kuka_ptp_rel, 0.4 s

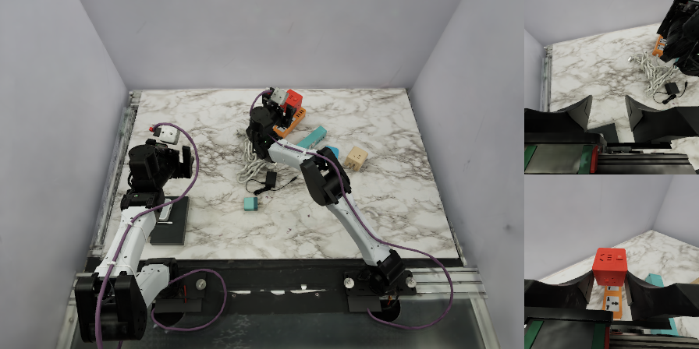R joints 39 156 122 45 76 -9, 583 -57 128, 78 -62 3, -62 -78 -2, 60. L joints 1 58 34 4 15 5, 339 276 183, 91 -22 -35, -24 -97 0, 68. Camera -168 41 960, 49 -1 -87, -1 -100 0

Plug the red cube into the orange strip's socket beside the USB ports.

R: GRIP(18.3)
L: GRIP(67.9)
